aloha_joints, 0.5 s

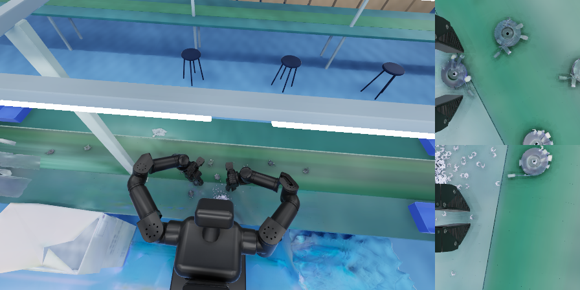R joints -74 -42 96 -104 -148 31 -69, 366 -107 26, 0 0 -100, 20 -98 0, 18. L joints -97 40 -118 -95 137 52 42, 404 151 25, 1 0 -100, -48 -88 0, 63. Camera -81 -11 1339, 53 2 -85, 8 -100 3
[-1.690, 0.705, -2.056, -1.665, 2.400, 0.902, 0.734, 0.58, -1.291, -0.726, 1.683, -1.813, -2.589, 0.540, -1.205, 0.17]

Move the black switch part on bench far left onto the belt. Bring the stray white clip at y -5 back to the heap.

[-1.666, 0.715, -2.061, -1.663, 2.361, 0.894, 0.709, 0.57, -1.296, -0.709, 1.693, -1.780, -2.585, 0.551, -1.188, 0.17]
